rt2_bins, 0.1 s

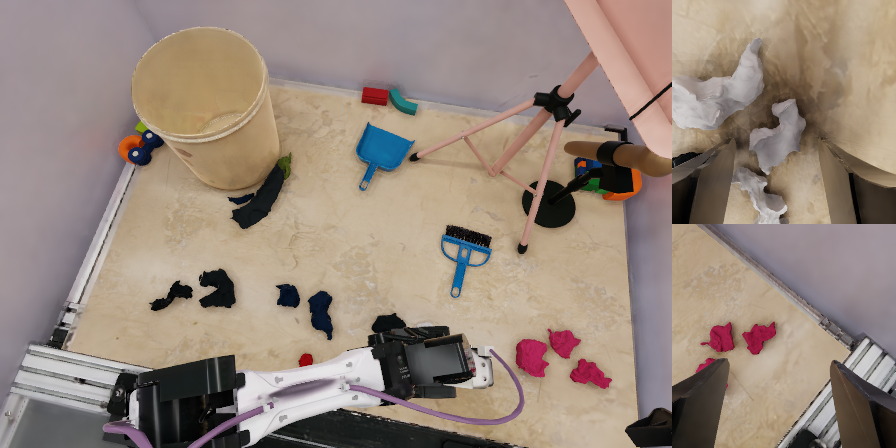R 117 -437 242, 58 -68 -46, -76 -65 0, 73. L 158 -136 17, 9 -45 -89, -98 -20 0, 60. Camera 147 10 755, 32 6 -94, 19 -98 0

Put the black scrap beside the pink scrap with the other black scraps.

0 128 128 128 128 128 128 47 128 128 128 127 128 128 79
